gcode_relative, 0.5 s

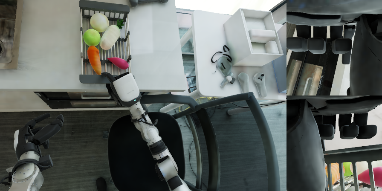R 571 -17 74, 74 27 -61, -57 -22 -79, 46, tips -7 -77 197, -8 -142 206, 2 -82 117, 27 -85 124, 49 -87 125. L 470 198 128, 71 -63 -32, -37 -71 60, 46, tips -32 -72 206, -31 -131 211, -24 -74 121, -47 -79 116, -69 -87 113. Camera 343 112 845, 15 -31 -94, -30 -92 26

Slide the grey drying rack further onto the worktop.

T1 G91 G1 X-67.0 Y-22.3 Z32.8 A-0.2 B0.4 C0.1 S53.7
T1 M100 (index) 0.2 -2.4 0.4
T2 G91 G1 X0.0 Y0.0 Z0.0 A0.0 B0.0 C0.0 S54.4
